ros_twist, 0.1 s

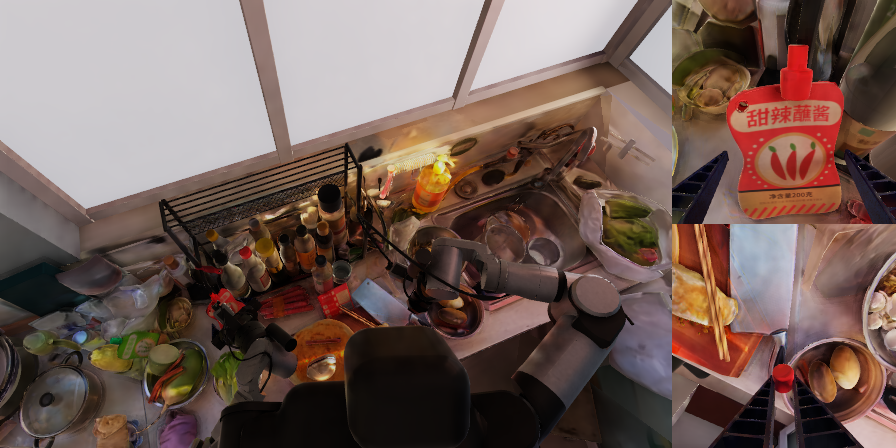R 311 -176 187, 5 7 -100, 79 -62 0, 16. L 336 389 93, 60 62 -51, 72 -69 2, 103. Camera 40 55 1202, 46 -1 -89, -5 -100 -2

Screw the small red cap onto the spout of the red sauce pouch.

right_twist: {linear: {x: 0.000, y: 0.000, z: 0.000}, angular: {x: 0.00, y: 0.00, z: 0.00}}
right_gripper: {position: 0.001}
left_twist: {linear: {x: 0.012, y: 0.006, z: -0.009}, angular: {x: -0.02, y: -0.09, z: 0.03}}
left_gripper: {position: 0.103}
